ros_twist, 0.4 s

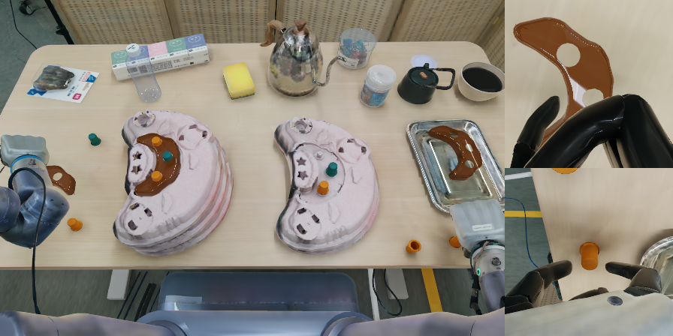R 242 -420 32, 0 -26 -97, 100 0 0, 36, tips 2 96 117, -10 125 142, -19 80 94, -33 81 77, -49 81 65. L 394 518 31, 0 15 -99, 94 35 5, 57, tips 18 88 123, 36 133 141, 34 77 90, 45 78 69, 61 79 61. Camera 4 4 700, 52 1 -86, 1 -100 -1

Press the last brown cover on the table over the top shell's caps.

right_twist: {linear: {x: 0.000, y: -0.001, z: -0.021}, angular: {x: 0.00, y: 0.00, z: 0.00}}
right_gripper: {position: 0.043}
right_thumb: {thumb_x: 0.000, thumb_y: 0.000, thumb_z: 0.000}
right_index: {index_x: 0.000, index_y: 0.000, index_z: 0.000}
right_middle: {middle_x: 0.000, middle_y: 0.000, middle_z: 0.000}
right_ring: {ring_x: 0.000, ring_y: 0.000, ring_z: 0.000}
right_little: {little_x: 0.000, little_y: 0.000, little_z: 0.000}
left_twist: {linear: {x: -0.002, y: -0.002, z: -0.021}, angular: {x: 0.00, y: 0.00, z: 0.00}}
left_gripper: {position: 0.063}
left_thumb: {thumb_x: 0.000, thumb_y: 0.000, thumb_z: 0.000}
left_index: {index_x: 0.000, index_y: 0.000, index_z: 0.000}
left_middle: {middle_x: 0.000, middle_y: 0.000, middle_z: 0.000}
left_ring: {ring_x: 0.000, ring_y: 0.000, ring_z: 0.000}
left_little: {little_x: 0.000, little_y: 0.000, little_z: 0.000}
